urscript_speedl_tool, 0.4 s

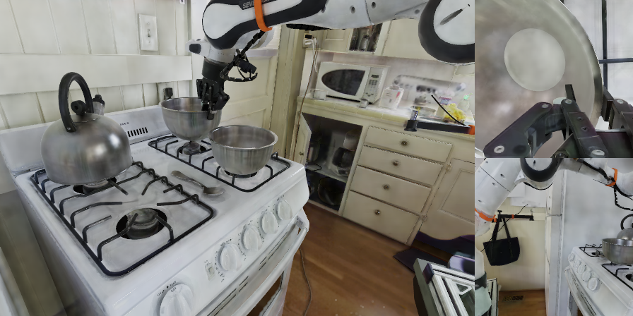R -84 201 747, -19 97 16, 65 25 -72, 27. Camera 330, 2 42 91, 100 -4 0

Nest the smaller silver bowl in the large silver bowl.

speedl(in_tool([0.000, 0.000, 0.002, -0.01, 0.00, -0.01]), a=5)
rq_move(166)
